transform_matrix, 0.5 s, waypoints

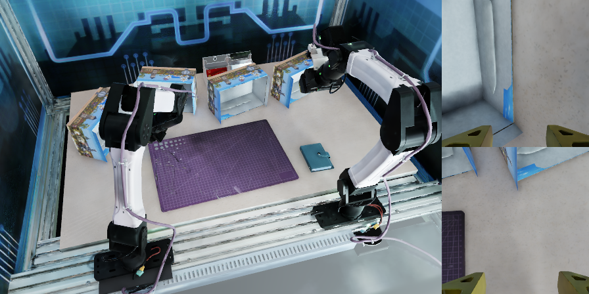R 338 -305 200, 57 -1 -82, -1 -100 0, 43. L 403 253 77, 43 64 -63, -33 -54 -78, 33. Camera -438 176 856, 67 -16 -73, -24 -97 -1
right matrix: 0.821 -0.007 0.570 0.338 -0.004 -1.000 -0.005 -0.305 0.570 0.002 -0.821 0.200; gripper: 0.043
left matrix: 0.839 -0.330 0.433 0.403 -0.544 -0.538 0.644 0.253 0.021 -0.776 -0.631 0.077; gripper: 0.033

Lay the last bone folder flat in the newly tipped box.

right matrix: 0.821 -0.007 0.571 0.339 -0.005 -1.000 -0.005 -0.305 0.571 0.002 -0.821 0.200; gripper: 0.044
left matrix: 0.847 -0.307 0.434 0.388 -0.531 -0.520 0.669 0.244 0.020 -0.797 -0.604 0.103; gripper: 0.034
